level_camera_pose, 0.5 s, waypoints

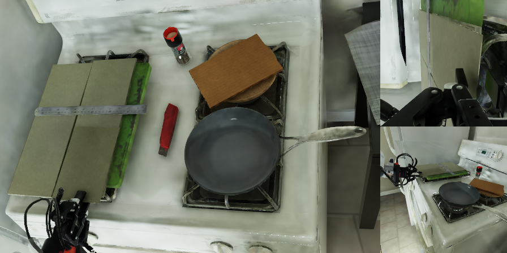R -502 843 342, 16 24 96, -4 97 -23, 26. Camera 901, -24 84 49, 96 28 0
R374711336516524596496597477026

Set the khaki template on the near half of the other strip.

R374709332515509598499600491015
